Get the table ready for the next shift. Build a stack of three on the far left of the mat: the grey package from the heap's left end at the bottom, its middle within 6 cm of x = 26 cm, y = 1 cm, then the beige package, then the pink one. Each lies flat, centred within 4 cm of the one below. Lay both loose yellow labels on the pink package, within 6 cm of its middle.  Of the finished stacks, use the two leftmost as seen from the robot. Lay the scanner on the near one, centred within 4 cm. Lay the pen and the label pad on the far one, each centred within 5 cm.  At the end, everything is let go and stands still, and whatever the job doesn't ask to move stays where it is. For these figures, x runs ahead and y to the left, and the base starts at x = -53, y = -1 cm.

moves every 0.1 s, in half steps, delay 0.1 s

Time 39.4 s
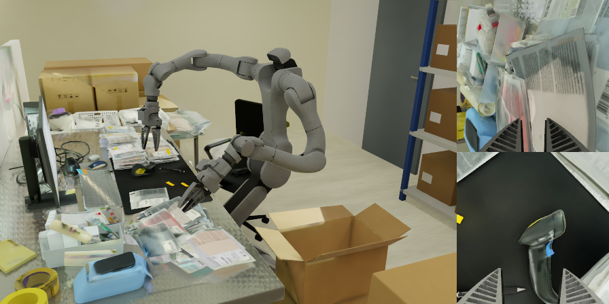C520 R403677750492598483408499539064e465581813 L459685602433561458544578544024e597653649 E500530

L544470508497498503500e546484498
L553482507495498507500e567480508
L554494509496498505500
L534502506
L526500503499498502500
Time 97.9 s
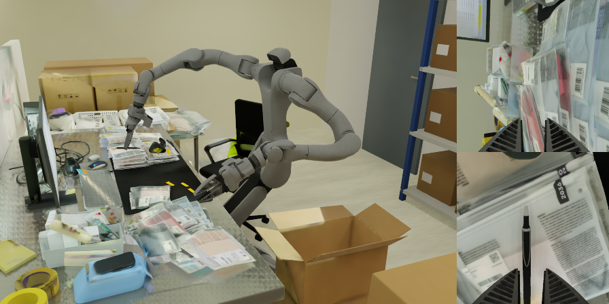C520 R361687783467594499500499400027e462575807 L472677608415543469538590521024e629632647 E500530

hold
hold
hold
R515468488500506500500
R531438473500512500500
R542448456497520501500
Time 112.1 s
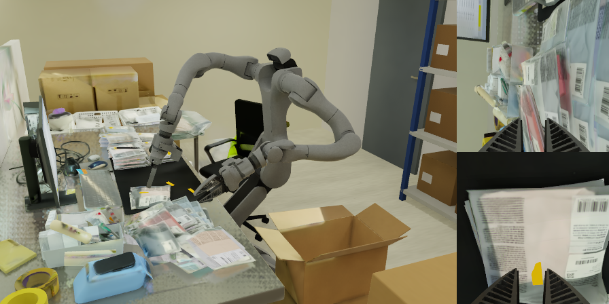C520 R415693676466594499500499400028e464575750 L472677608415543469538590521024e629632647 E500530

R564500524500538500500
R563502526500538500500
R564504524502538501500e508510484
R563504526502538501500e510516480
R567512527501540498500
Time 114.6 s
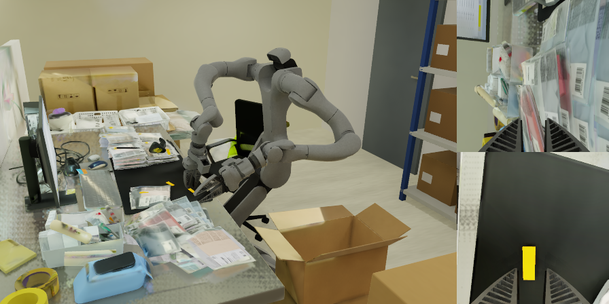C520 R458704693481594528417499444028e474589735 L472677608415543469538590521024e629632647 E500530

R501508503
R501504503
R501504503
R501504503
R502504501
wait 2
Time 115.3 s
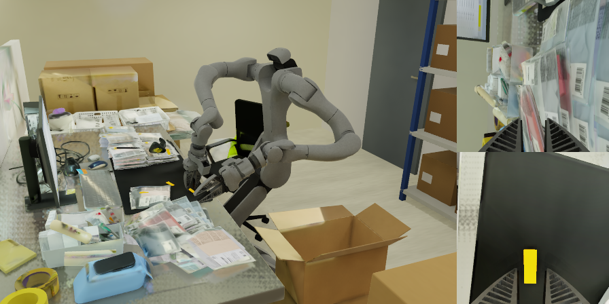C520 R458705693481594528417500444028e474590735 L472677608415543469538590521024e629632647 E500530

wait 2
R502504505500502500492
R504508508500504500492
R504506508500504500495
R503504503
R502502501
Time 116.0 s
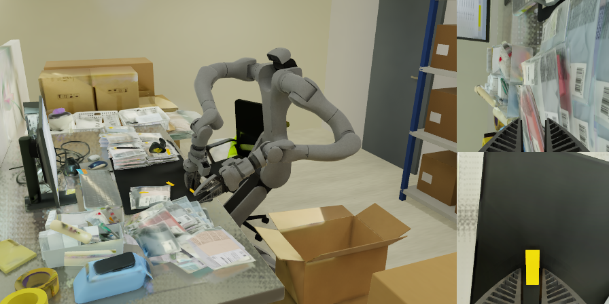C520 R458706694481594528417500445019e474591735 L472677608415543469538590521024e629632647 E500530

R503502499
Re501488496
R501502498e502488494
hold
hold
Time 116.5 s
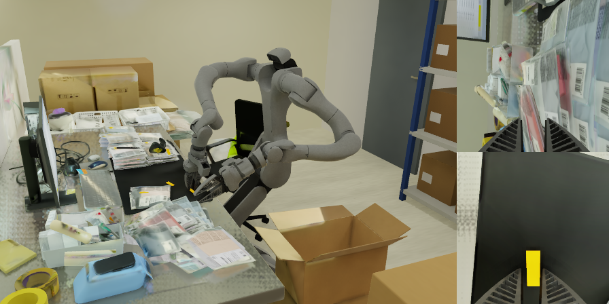C520 R458706694481594528416499446019e474590735 L472677608415543469538590521024e629632647 E500530

hold
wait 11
R501502498498498499487
R501502498498498499487
R503502499500500500495
R503498499
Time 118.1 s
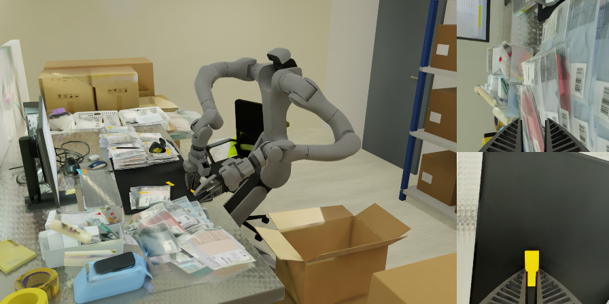C520 R458707694481594528417499445008e474590735 L472677608415543469538590521024e629632647 E500530

hold
hold
hold
hold
hold
hold
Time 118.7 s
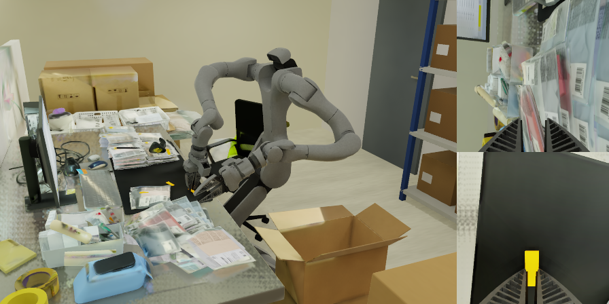C520 R458706694481594528416499445008e474588735 L472677608415543469538590521025e629632647 E500530

hold
R489456494500498500500
R477414487500494500500
R453420472497480501500
R437446462497466501500
R453474476499476502500
R458488476499476502500
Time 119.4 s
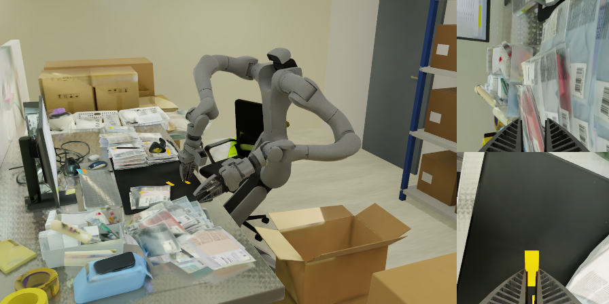C520 R450693689478594525426500433008e472577737 L472677608415543469538590521024e629632647 E500530

R447496472499466502500
R440496465498460499500
R442496468498460499500e483500523
R441498470499462502500e483506523
R448504472500462500500
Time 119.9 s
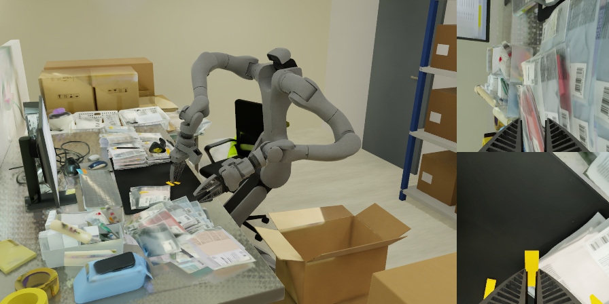C520 R437691681470594516450499413008e470574740 L472677608415543469538590521024e629632647 E500530

R447504472501462498500
R443500468500460500500
R442500468500460500500
R443500470500460500500
R443502470500462500500
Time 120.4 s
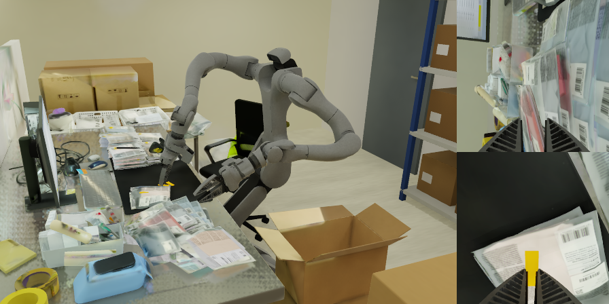C520 R425692674467594507479500402008e468575743 L472677608415543469538590521025e629632647 E500530

R445504471500462500500e490528515
R447508472500462500500e491538512
R457512473499468497500
R469512480499476497500
R477516487500484500500
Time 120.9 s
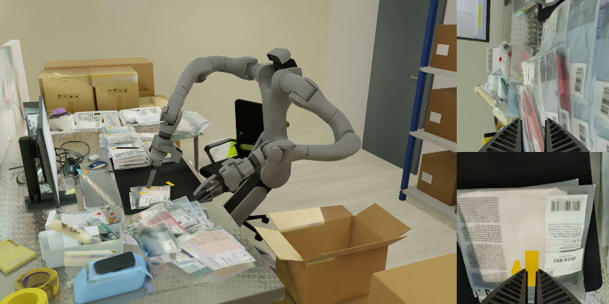C520 R411692666467594495510499401008e466582745 L472677608415543469538590521025e629632647 E500530

R481522493502488501500
R486524493500492500500
R493518497
R496516500e505530498
R494516500e506532496
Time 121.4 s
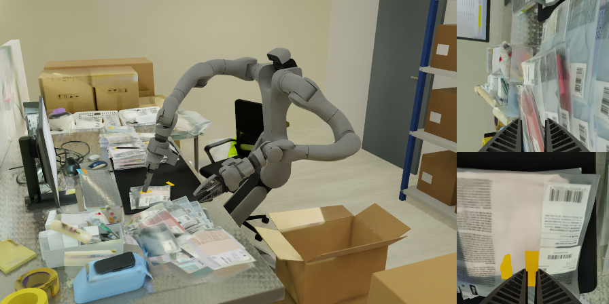C520 R408695663466594493516499401008e467587744 L472677608415543469538590521025e629632647 E500530

R497520503
R497518503
R498516499
R496516499
R496512499
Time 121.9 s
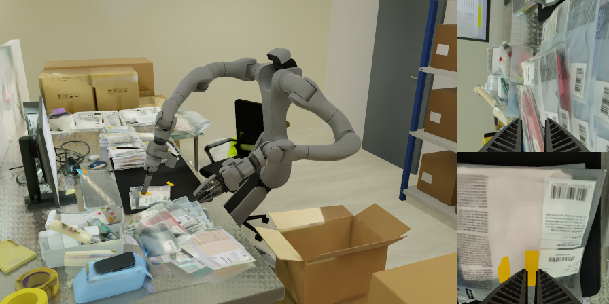C520 R407698663467594494515498401008e468592743 L472677608415543469538590521025e629632647 E500530

R499508502
R499506502
R497504503e503512499
R495502502
R500506504
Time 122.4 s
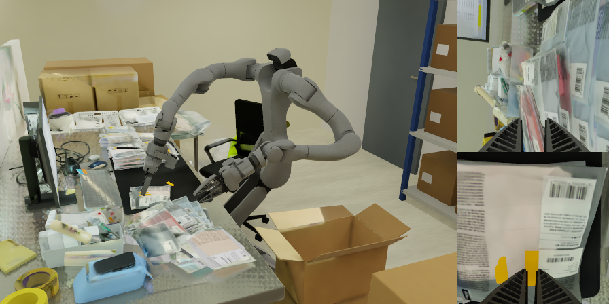C520 R407700663467594493516499401008e469594743 L472677608415543469538590521025e629632647 E500530

hold
hold
R499500502502498501522
R500500500502498501522
R501498498500500500514
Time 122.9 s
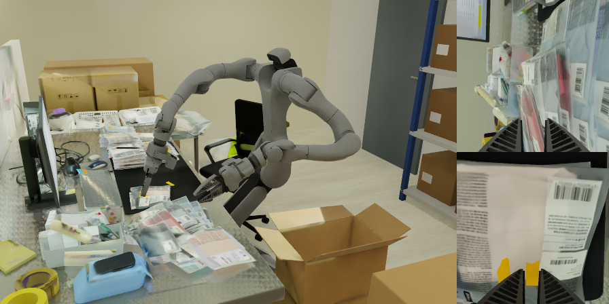C520 R407700664467594494516499401021e469594743 L472677608415543469538590521025e629632647 E500530

R503500497
hold
hold
hold
R505468517500506500500
R513438535500514500500
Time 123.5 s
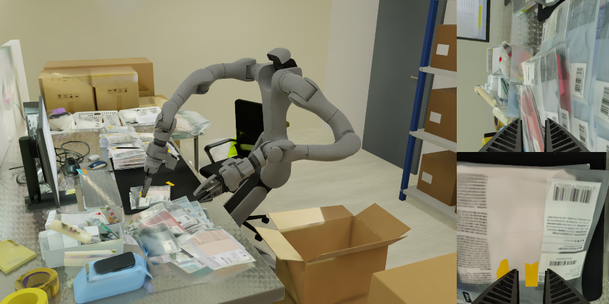C520 R408699665467594495516500401028e468592745 L472677608415543469538590521025e629632647 E500530

R519448552498528499500
R523476564497536501500
R530496569500538500500
R530498569500540500500
R529500566500540500500
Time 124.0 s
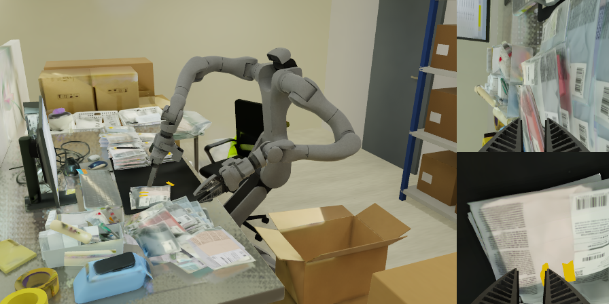C520 R415693680466594504487500401028e462581754 L472677608415543469538590521025e629632647 E500530

R531502567500540500500
R531502565501540498500
R531504565499540497500
R528504562498538499500e497482509
R528506562500538500500e498482506
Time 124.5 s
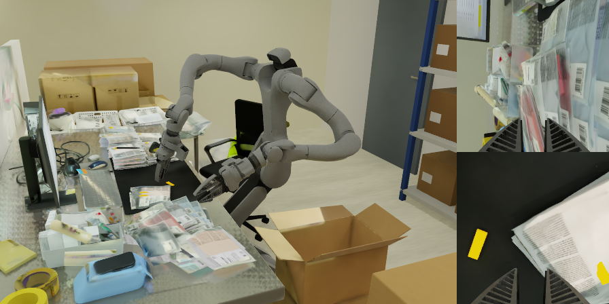C520 R422694695470594514457499410028e461579758 L472677608415543469538590521025e629632647 E500530

R524502562501538503500
R526506561502538501500
R516504536500524500500
R517514530500520500500
R519520530499520497500
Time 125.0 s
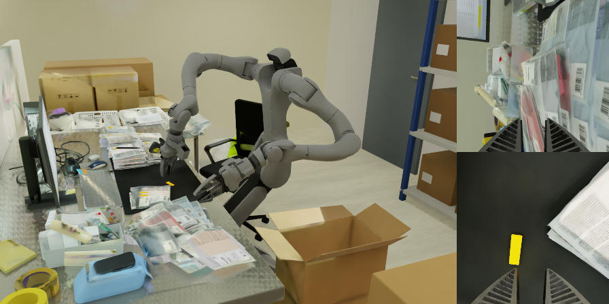C520 R427695708474594522432499426028e460578759 L472677608415543469538590521025e629632647 E500530

R520522533501520498500
R514514520501512498500
R510518508
R506522502
R503522503e502506494
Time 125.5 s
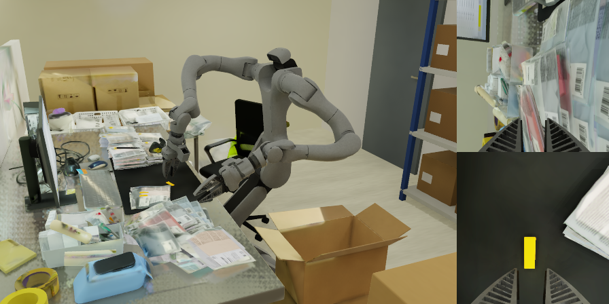C520 R429699712477594525426499432028e460581760 L472677608415543469538590521025e629632647 E500530

R503518503e502502494
R503516503
R503516503
R505518504
R505518504
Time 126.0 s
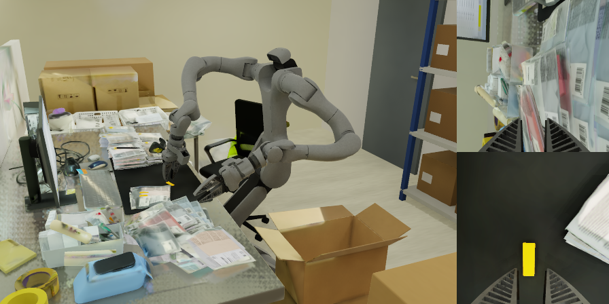C520 R429702712477594524426499433028e460583759 L472677608415543469538590521025e629632647 E500530

R505514504
R502510505
R500506504
R500504504
R503504503
R503504503
R503504503
R504504501
hold
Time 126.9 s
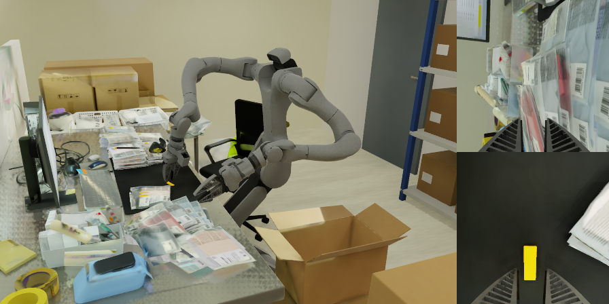C520 R429703712477594525426499433028e460584759 L472677608415543469538590521025e629632647 E500530

hold
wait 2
R499504502500504500491
R500508504500504500491
R500506504
R499504502
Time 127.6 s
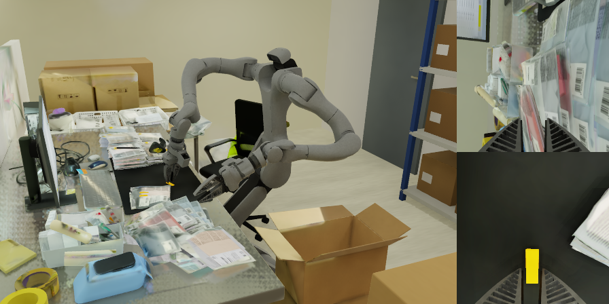C520 R430705713478594525425500433018e460585759 L472677608415543469538590521025e629632647 E500530

R499504502
R497504501
R497504501
R497504501
R497504501
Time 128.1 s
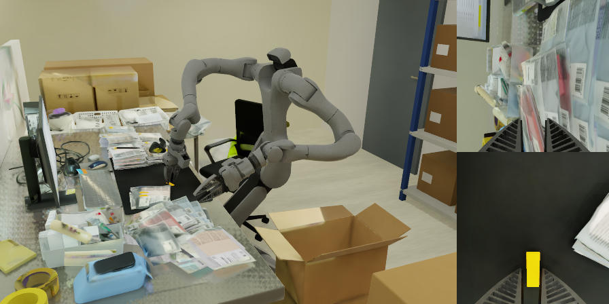C520 R430706713478594525425500434018e460586759 L472677608415543469538590521025e629632647 E500530

R497502503
R497502501
hold
hold
R497500501
R497500501
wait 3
R497500501
R497500501
R497500501
R497500501
R497500501
hold
R497500501499500502488
R497500501499500502488
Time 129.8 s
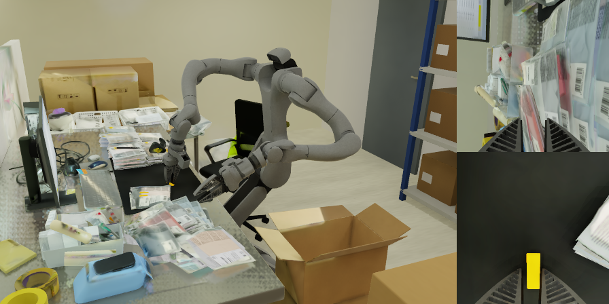C520 R430707713477594525425499433012e460586759 L472677608415543469538590521025e629632647 E500530

R499500504500502500495
R499500504500502500495
R499500504500502500495
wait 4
R492454510
R484408515
R457392531499492502490
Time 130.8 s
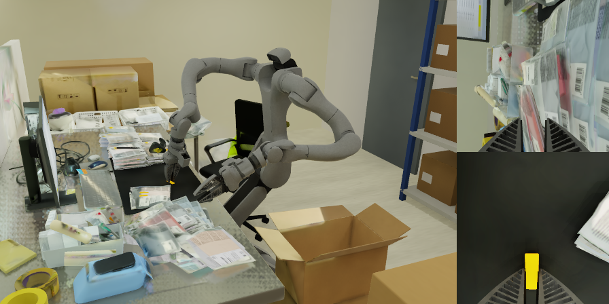C520 R429699715478594526425500434012e460581763 L472677608415543469538590521025e629632647 E500530

R440404542499482502490
R432434551499480502490
R435456544497478501490
R438470545499478502490
R460478528499486502490
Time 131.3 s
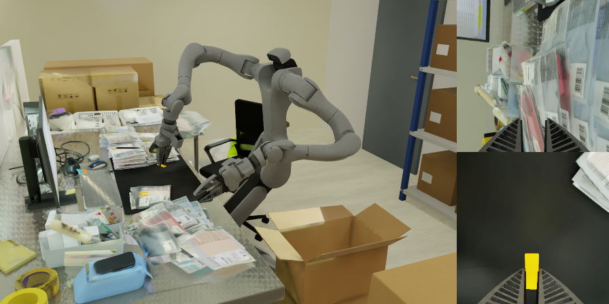C520 R417687725475594522436501423012e458567776 L472677608415543469538590521025e629632647 E500530

R460480528497486501490
R447480538499482502490
R438478545499480502490
R456482526499486502490
R457480529497486501490
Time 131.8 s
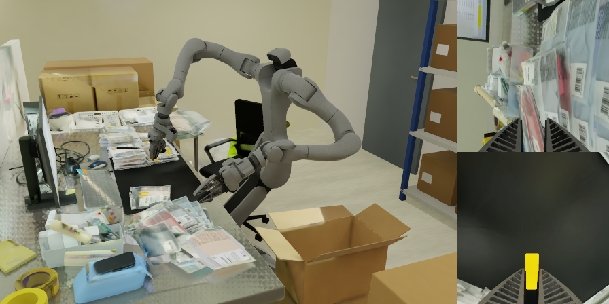C520 R406683735472594518448501414012e459562789 L472677608415543469538590521025e629632647 E500530

R447480538499480504490
R438478547499478504490
R457482529499486502490
R457484531499486502490
R447484540499482502490
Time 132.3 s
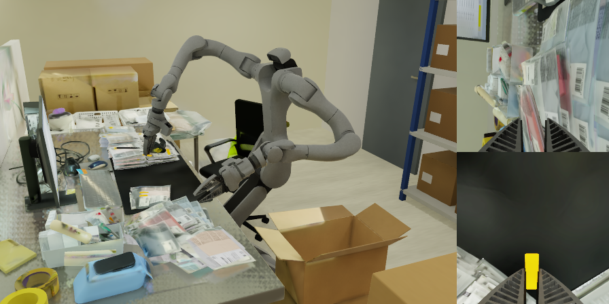C520 R396680743469594513461500408012e461560797 L472677608415543469538590521025e629632647 E500530

R439484550499480502490
R458486531499488502490
R460490534500488500490
R446492542499482502490
R437496554499482502490
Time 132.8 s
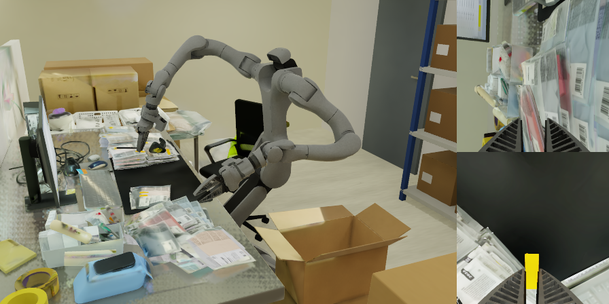C520 R385679752468594508475500403012e463560803 L472677608415543469538590521025e629632647 E500530

R461496535500488500490
R463502537500488500490
R450504543502486501490
R443508556502484501490
R463506537502490501490e496526505
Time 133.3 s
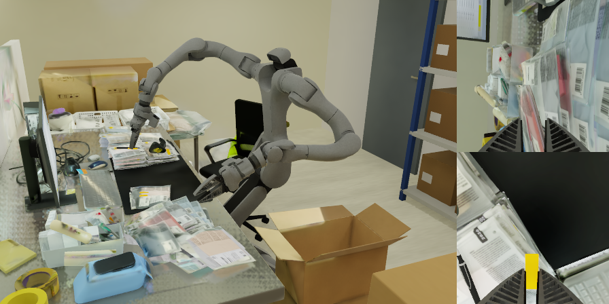C520 R372679763466594502489499401012e463564806 L472677608415543469538590521025e629632647 E500530

R469510538502490501490e495530502
R461512535500488500490
R463512537500490500490
R469510527500492500490
R480504514
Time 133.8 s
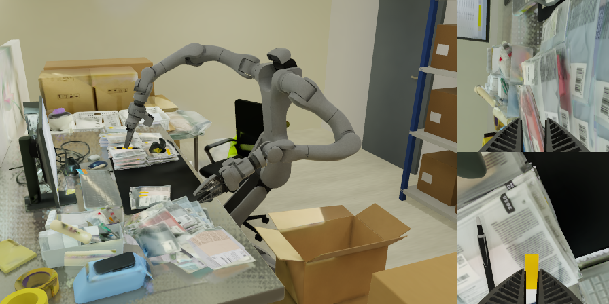C520 R365681771467594500496499400012e462570805 L472677608415543469538590521025e629632647 E500530

R486510510
R487514506502496501490
R489516507
R494508500
R496506499
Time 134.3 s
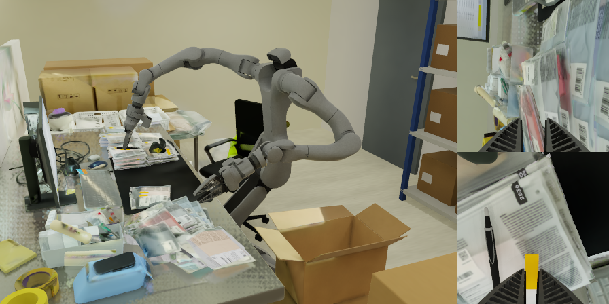C520 R362685774467594500498499400012e461574803 L472677608415543469538590521025e629632647 E500530

R494506500
R491508501
R494510500
R496510499
R494506500
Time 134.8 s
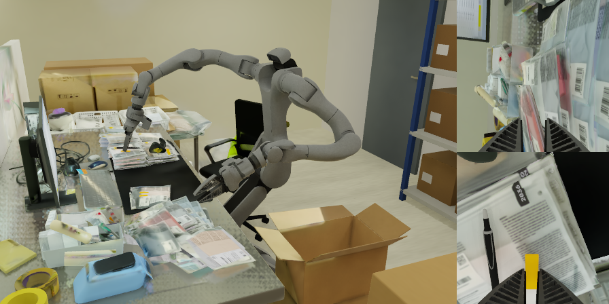C520 R362688774467595500498499400012e460575802 L472677608415543469538590521025e629632647 E500530

R492500499
R494498500
R494498498
R494496498
R496498499
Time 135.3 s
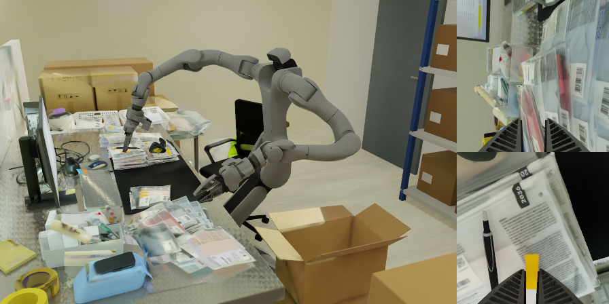C520 R361688774467594500499500400012e460576802 L472677608415543469538590521025e629632647 E500530

R496498499
hold
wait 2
R499500502500500500514
R499500502500500500512
R499500502500500500511
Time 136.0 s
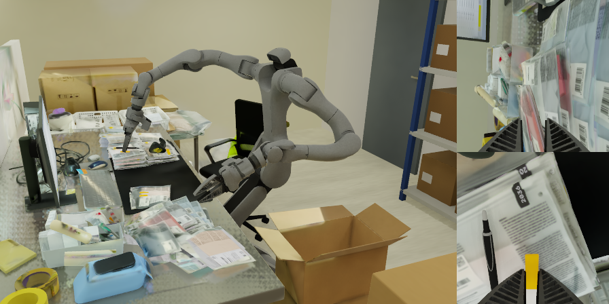C520 R361687774467594500499499400017e460576802 L472677608415543469538590521025e629632647 E500530

hold
hold
hold
R502460505
R502418511
R506404547
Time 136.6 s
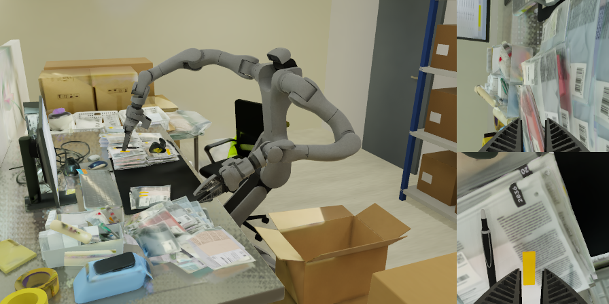C520 R361681775467594500499500400022e461573804 L472677608415543469538590521025e629632647 E500530

R512418577
R512438581
R511450568
R511460562
R509472544
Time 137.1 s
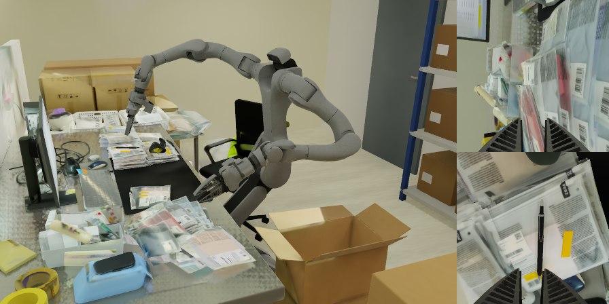C520 R363666792466594500499500400022e466565813 L472677608415543469538590521025e629632647 E500530

R508476535
R508480535
R507482533
R507484528
R506486524e509504516
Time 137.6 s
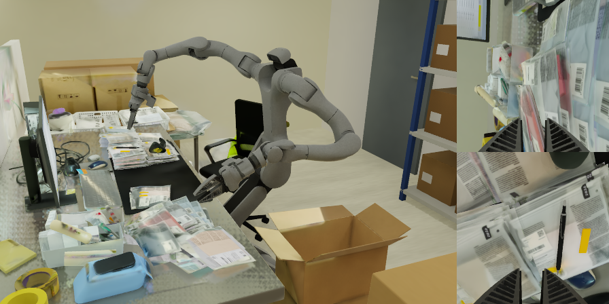C520 R365662799466594500499500400022e468563817 L472677608415543469538590521025e629632647 E500530

R506488519e508506514
R505494515
R503496514
R502492507
R504490508
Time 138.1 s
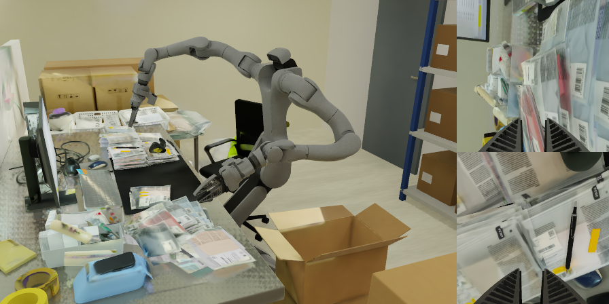C520 R365660803467594500499500400022e469564818 L472677608415543469538590521025e629632647 E500530

R504490508
R502494505
R503498503
hold
hold
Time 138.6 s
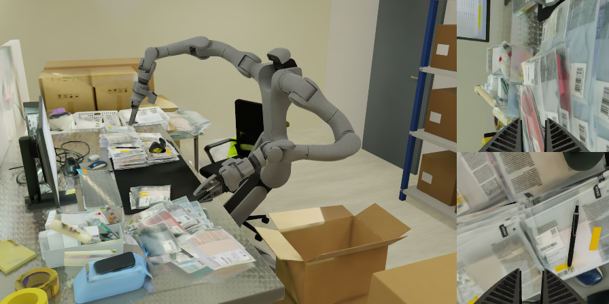C520 R365659805466594500499500400022e470563819 L472677608415543469538590521025e629632647 E500530

hold
hold
hold
hold
hold
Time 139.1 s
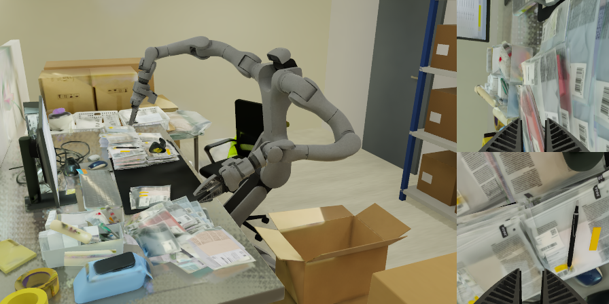C520 R366659805466594500499499400022e470563819 L472677608415543469538590521025e629632647 E500530

hold
hold
hold
hold
hold
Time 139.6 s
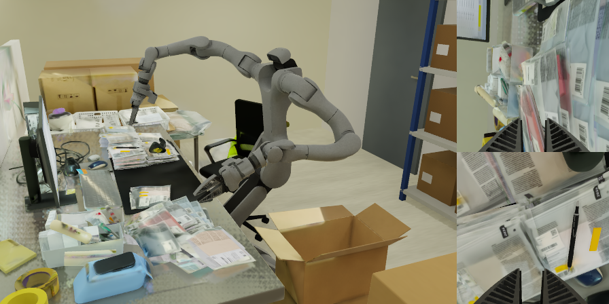C520 R366659805467594500499499400022e470563819 L472677608415543469538590521025e629632647 E500530

done
